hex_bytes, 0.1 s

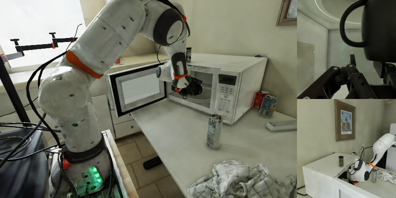R 320 352 996, 82 38 43, -47 2 88, 36. Camera 519, -4 42 91, 100 8 0

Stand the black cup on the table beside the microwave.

800800800800800800961
